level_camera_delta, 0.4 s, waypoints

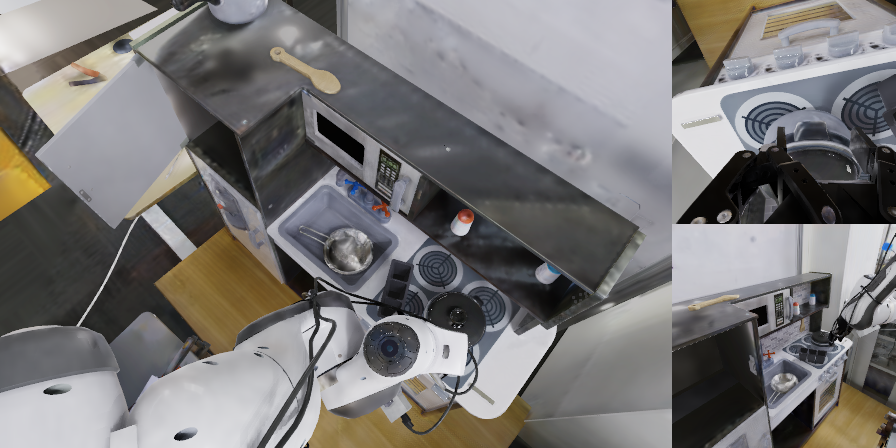R 170 871 173, 31 93 21, -56 0 83, 60. Camera 952, 0 89 45, 100 0 0

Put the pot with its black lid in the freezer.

R509536508501500500501
